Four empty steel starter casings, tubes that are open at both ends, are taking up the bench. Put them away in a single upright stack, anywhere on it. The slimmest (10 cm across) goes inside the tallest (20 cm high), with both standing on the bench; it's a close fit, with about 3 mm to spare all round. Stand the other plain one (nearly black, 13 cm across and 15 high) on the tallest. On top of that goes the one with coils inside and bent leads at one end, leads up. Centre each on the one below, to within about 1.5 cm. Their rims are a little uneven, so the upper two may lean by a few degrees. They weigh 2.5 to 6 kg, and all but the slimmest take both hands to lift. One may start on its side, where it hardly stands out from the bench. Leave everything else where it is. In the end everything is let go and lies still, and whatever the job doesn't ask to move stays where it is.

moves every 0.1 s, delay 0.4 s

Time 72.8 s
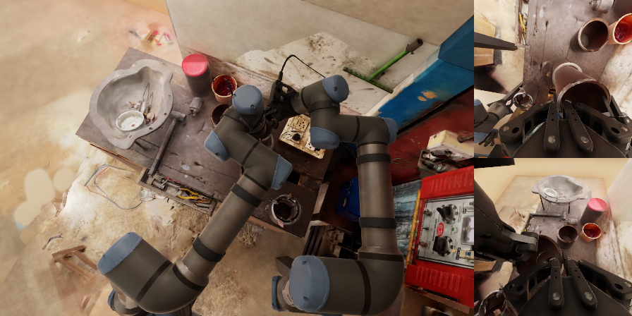C575 R519721349441580510521503598010 L517724325513599497520500598009

R500497501 L505499501
R499497501 L504499501
R499498501 L503499500
R498498500 L502499500
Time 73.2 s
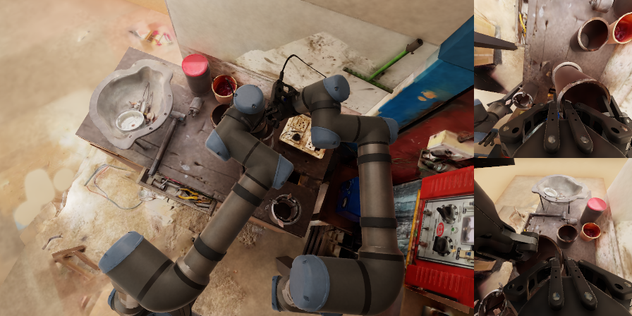C575 R520721349441580510521503598010 L518724325513599497520500598009

R498498500 L502499500
R498498500 L502499500
R498498500 L502499500
R498498500 L502499500
R498498500 L502499500
R498498501 L502500501
R498499501 L502500501
R498500502 L502501501
R498500502 L502501502
R498500502 L502502502
R498500502 L502502502
R498501501 L502502501
R498501501 L502502501
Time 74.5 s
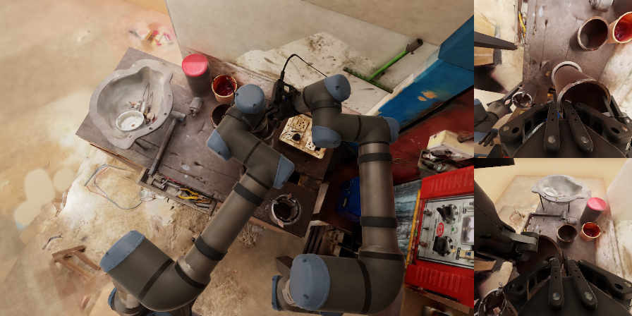C575 R520721349441580510520503598010 L518725326513599497520500598009

R498501501 L502502501
R498500501 L502501501
R498500501 L502501501
R498499500 L502501500
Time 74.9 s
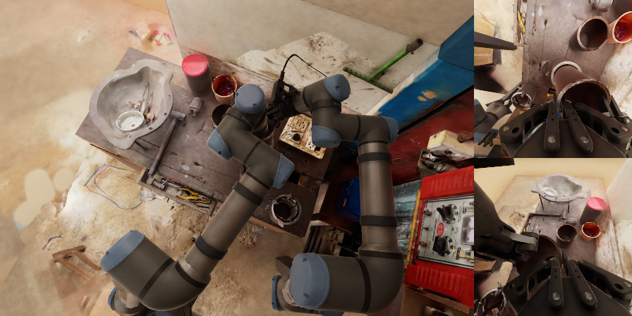C575 R520722350441580510520503598010 L518726326513599497520500598009

R497499500 L502500500
R497499500 L502500500
R497498500 L502499500
R497498500 L502499500
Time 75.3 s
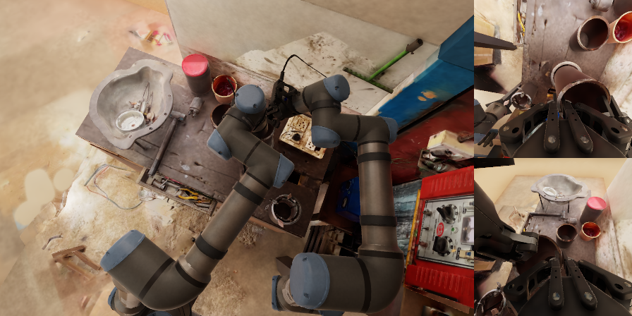C575 R520723350441580510520503598010 L518726326513599497520500598009

R497498500 L502499500
R497498500 L502499500
R497499500
R497499499 L501500499
R497499499
R497498499
R497497500 L501498500
R497497500 L501498500
R497497500 L501498500
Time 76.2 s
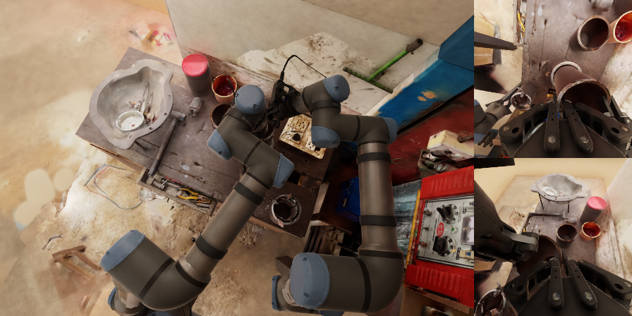C575 R520723350441580510521503598010 L518727326513599497520500598009

R497497500 L501498500
R497497500 L501498500
R497497500 L501498500
R497498500 L502498500
R497498500 L502499500
R497498500
R497498500 L502499500
R497498500 L502499500
R497498500 L502499499
R497498500 L502499499
R497498500 L502499500
R497498500 L502498500
R498498500 L502498500
R498499500 L502499500
R498500500 L502500500
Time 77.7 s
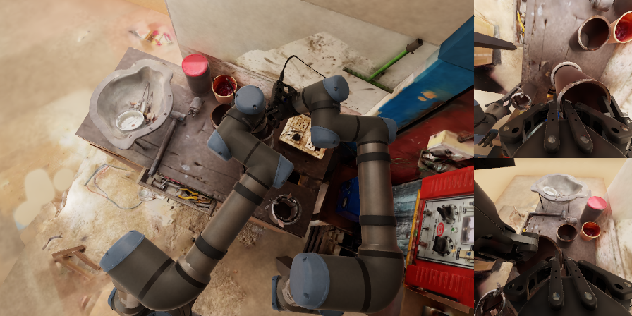C575 R520723350441580510520503598010 L518727326513599497520500598009

R498500500 L502500500
R498499500 L502499500
R498498500 L502498499
R498498500 L502498499
R498498500 L502498499
R498498500 L502498500
R498498500 L502498500
R498498500 L502498500
R498499500 L502499500
R498499500 L502499500
R498499500 L502499500
R498499500 L502499500
R498499500 L502499500
R498499500 L502499500
R498499500 L502499499
R498499500 L502499499
R498499500 L502499499
R498499500 L502499500
R498499500 L502499500
R498500500 L502499499
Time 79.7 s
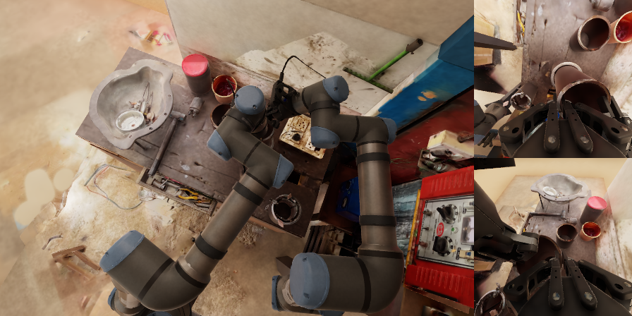C575 R520724350441580510520503598010 L518727326513599497520500598009

R498500500 L502500499
R498500500 L502500499
R498499500 L502499500
R498499500 L502499500
R498499500 L502499500
R498499500 L502499500
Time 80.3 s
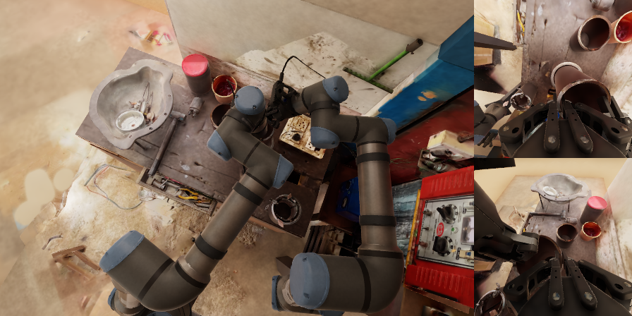C575 R520724350441580510520503598010 L518728326513599497520500598009

R498499500 L502499500
R498499500 L502499500
R498499500 L502499500
R498500500 L502499500
R498500500 L502500499
R498500500 L502500499
R498500500 L502499500
R498499500 L502498500
R498499500 L502499500
R498499500 L502499499
R498499500 L502499500
R498499500 L502499500
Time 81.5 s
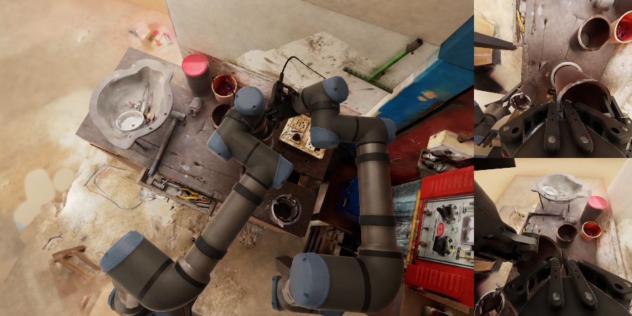C575 R520724350441580510520503598010 L518728326513599497520500598009

R498499500 L502498499
R498499500 L502498499
R498500500 L502499499
R498501500 L502500500
R498500500 L502500500
L502499500
R498499500 L502499500
R498499500 L502499500
R498499500 L502499500
R498499500 L502499500
R498499500 L502499500
R498499500 L502499500
R498500500 L502499500
R498501500 L502500500
R498501500 L502501500
R498502500 L502501500
R498502500 L502501500
R498502500 L502501499
R498501500 L502501499
R498501500 L502500499
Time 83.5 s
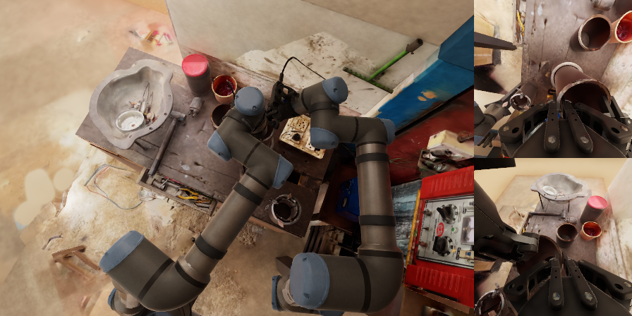C575 R520725350441580510520503598010 L518729326513599497520500598010

R498501500 L502500499
R498501500 L502500499
R498502500 L502501500
R498501500 L502500500
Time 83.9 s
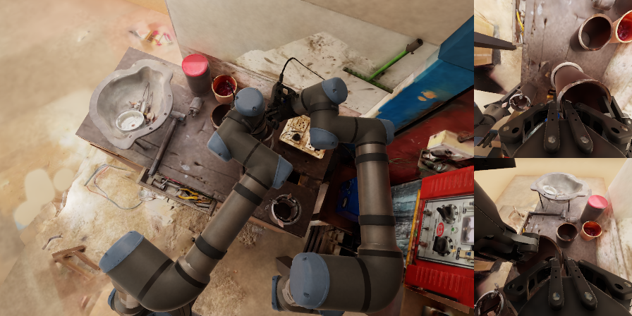C575 R520726350441580510520503598010 L518730326513599497520500598010

R498502500 L502501500
R498501500 L502501500
R498502500 L502501500
R498501500 L502500500
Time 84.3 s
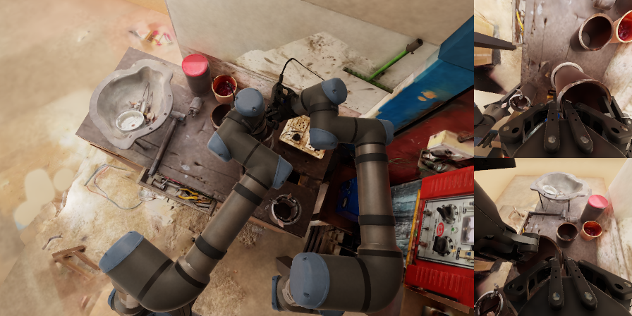C575 R520727350441580510520503598010 L518730326513599497520500598010

R498501500 L502500499
L502499499
R498500500 L502499499
R498499500 L502498500
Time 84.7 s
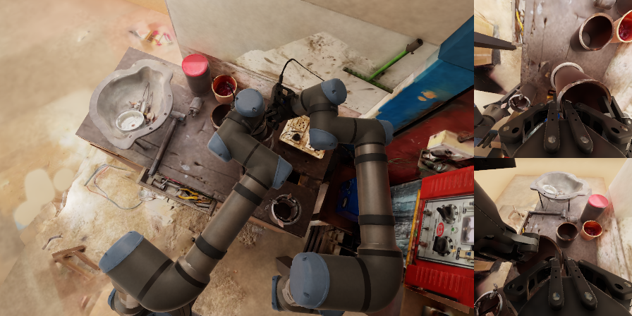C575 R520727350441580510520503598010 L518731326513599497520500598010

R498499500 L502498500
R498499500 L502498500
R498499500 L502498499
R498499500 L502498499
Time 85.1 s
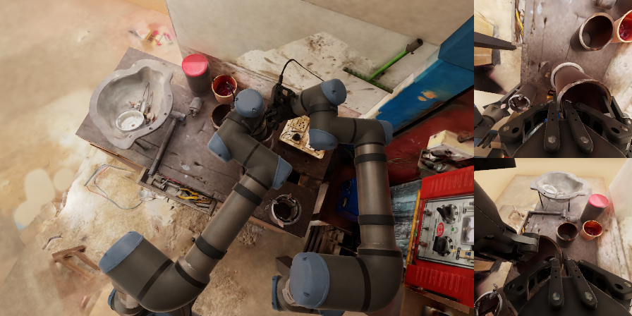C575 R520728350441580510520503598010 L518731326513599497520500598009

R498500500 L502499500
R498501500 L502500500
R498502500 L502501500
R498501500 L502501500
R498501500 L502501500
R498501500 L502501499
R500500500 L500500500
R500500500 L500500500
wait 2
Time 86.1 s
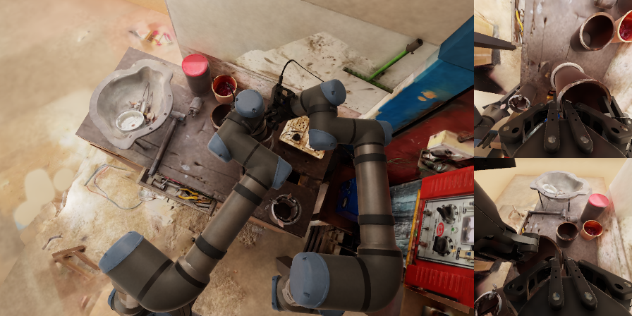C575 R520729350441580510520503598010 L518732326513599497520500598010

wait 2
R500501500 L500500500
R500502500 L500502500
R500504499 L500503499
R500504499 L500503499
R500504499 L500503499
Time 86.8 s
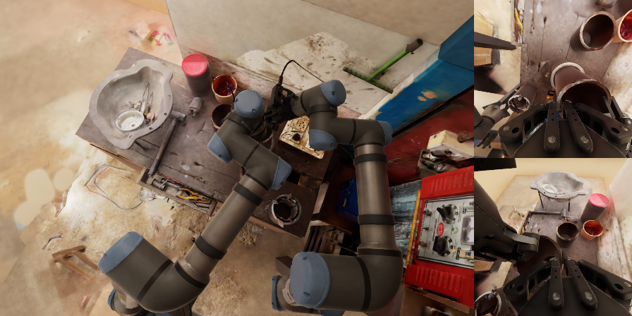C575 R520729350440580510520503598010 L518733326513599497521500598010

R500503500 L500502499
R500504500 L500502500
R500504500 L500503500
R500505500 L500503500
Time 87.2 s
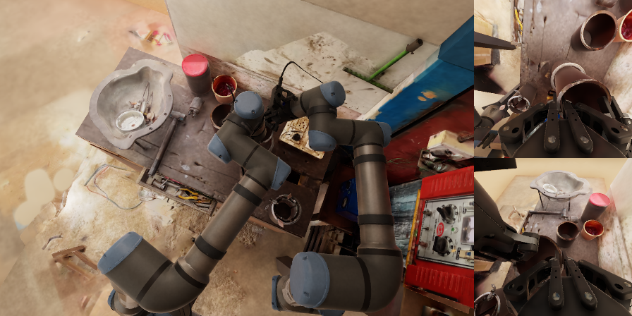C575 R520730350440580510520503598010 L518734326514599497521500598010

R500505500 L501504500
R500505500 L500504499
R500505500 L500504500
R500505500 L500504500
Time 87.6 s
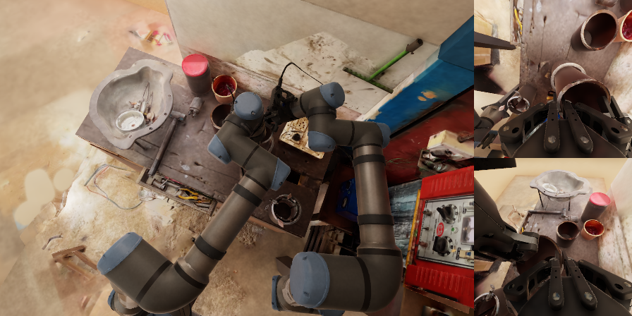C575 R520731350440580510520503598010 L518735326514599497521500598009

R500505500 L500504500
R500505500 L501505500
R500506500 L501505500
R500506500 L501505500
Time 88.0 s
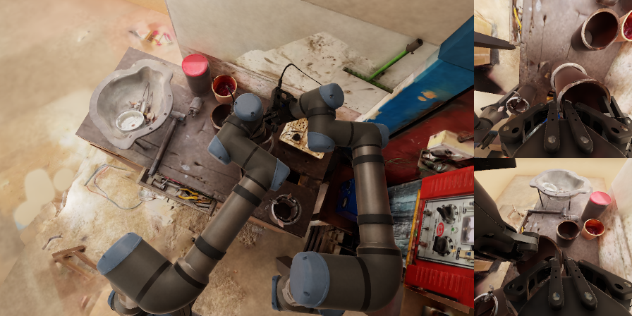C575 R520733350440580510520503598010 L518737326514599497521500598009

R500505500 L500504500
R500504500 L500503500
R500503500 L500503500
R500504500 L501503500
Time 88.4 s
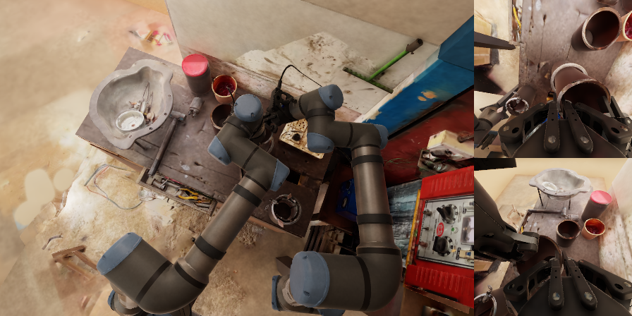C575 R520734350440580510520503598010 L518738326514599497521500598009

R500504500 L500503500
R500503500 L500503500
R500503500 L501503500
R500504500 L500503500
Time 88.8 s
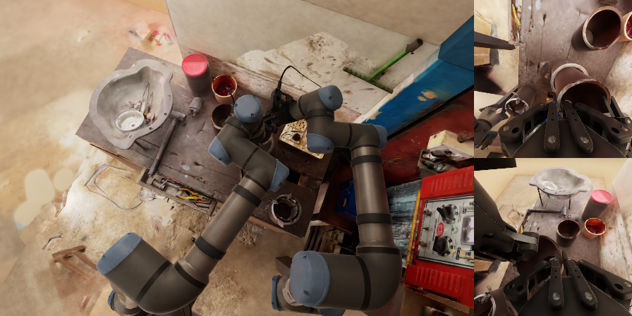C575 R520735350440580510520503598010 L518739326514599497521500598009

R500503500 L500502499
R500503500 L500502499
R500503500 L500502500
R500503500 L500502500
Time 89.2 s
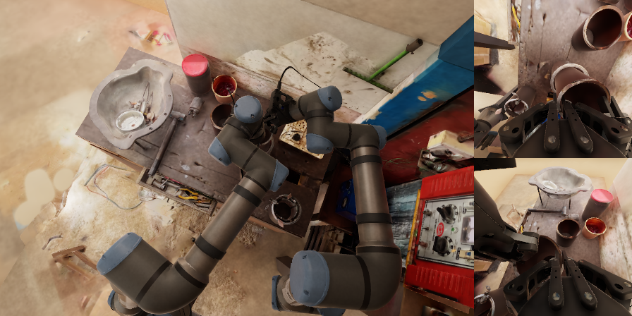C575 R520736350440580510520503598010 L518740326514599497521500598009

R500503500 L501502500
R500503500 L501502500
R500504500 L501503500
R500504500 L501504500
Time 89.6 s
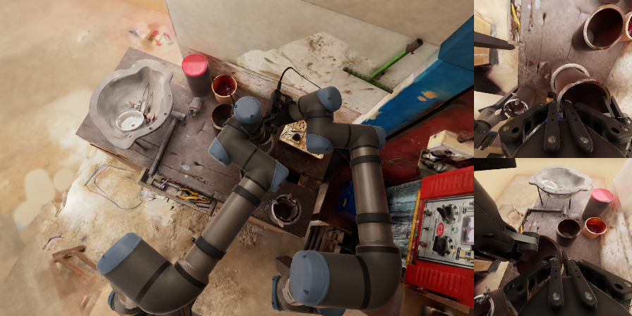C575 R520737350440579510520503598010 L518741326514599497521500598009

R500504500 L501503500
R500502500
hold
hold
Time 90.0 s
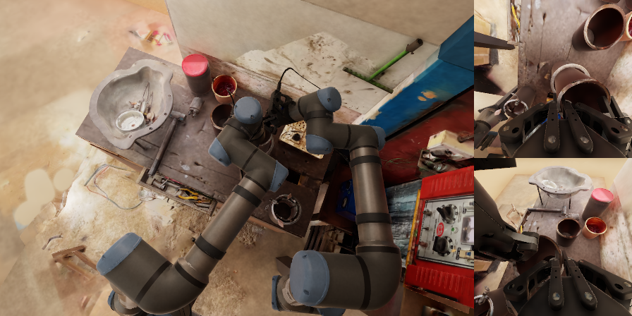C575 R520738350440579510520503598010 L518741326514599497521500598009

hold
R500503500 L500502500
R500504500 L500503500
R500505500 L500505500
R500505500 L500505500
R500505500 L500505500
R500505500 L500504500
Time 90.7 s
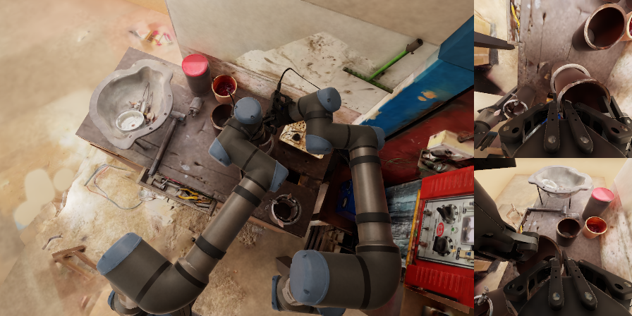C575 R520738350440580510520503598010 L518742326514599497520500598009

R500505500 L500504500
R500505500 L500505500
R500505500 L500505500
R500505500 L500505500
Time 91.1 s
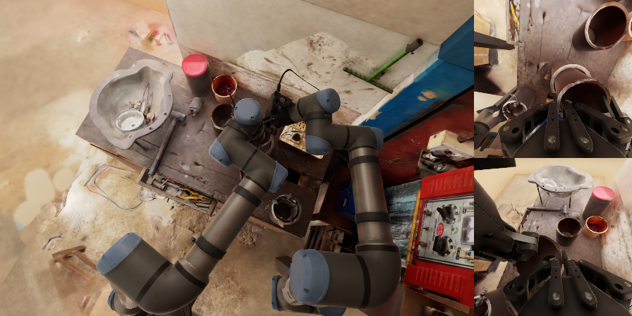C575 R520740350440580510520503598010 L518744326514599497520500598009

R500505500 L500504500
R500505500 L500505500
R500505500 L500505500
R500505500 L500505500
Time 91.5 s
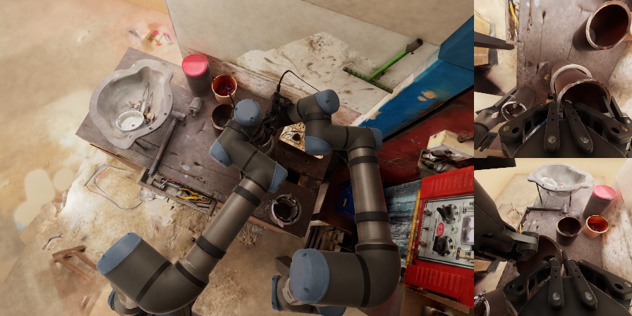C575 R520742350440580510520503598010 L518745326514599497520500598009

R500505500 L500504500
R500505500 L500505500
R500505500 L500505500
R500505500 L500505500
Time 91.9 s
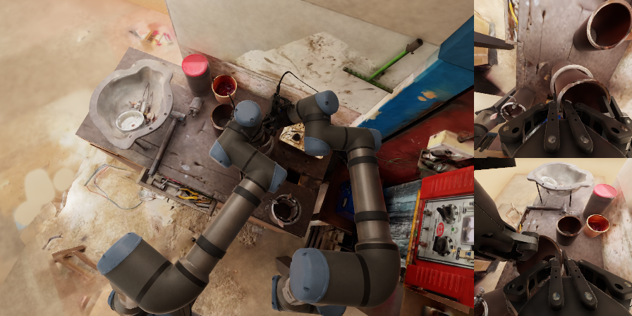C575 R520743350440580510520503598010 L518747326514599497520500598009

R500505500 L500505500
R500505500 L500505500
R500505500 L500505500
R500505500 L500505500
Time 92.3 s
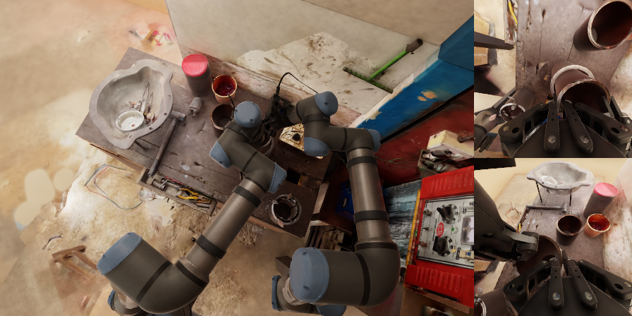C575 R520744350440580510520503598010 L518748326514599497520500598009

R500505500 L500505500
R500505500 L500505500
R500505500 L500505500
R500505500 L500505500
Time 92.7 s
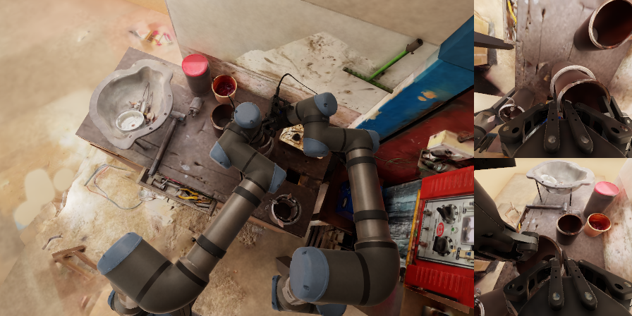C575 R520746350440580510520503598010 L518750326514599497520500598009

R500505500 L500505500
R500505500 L500505500
R500505500 L500505500
R500505500 L500505500
